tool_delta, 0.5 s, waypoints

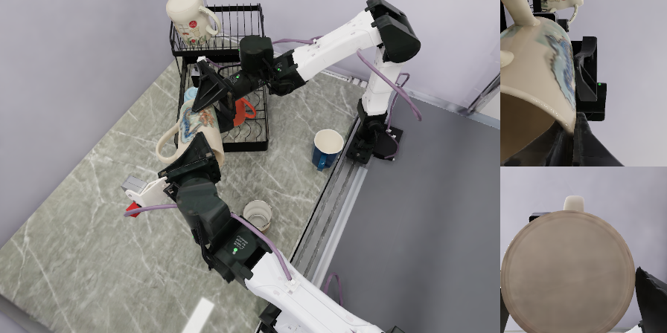R -113 548 441, -81 1 -58, 3 100 -2, 86. L -106 499 349, -39 6 92, -3 -100 5, 8. Camera 862, -1 86 51, 100 1 0

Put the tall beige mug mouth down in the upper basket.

R507495508501503501501 L500500500500500500492
